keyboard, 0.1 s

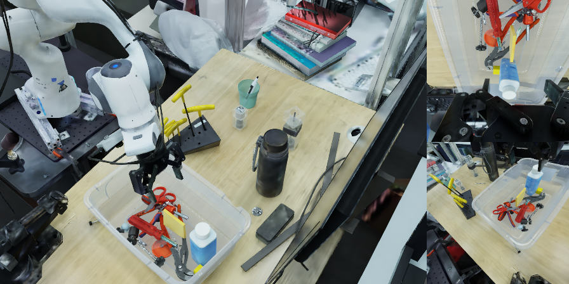R -120 936 660, 25 93 -25, 65 3 76, 88. Camera 1152, 0 75 66, 100 0 0

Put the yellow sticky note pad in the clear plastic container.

> f1 x1
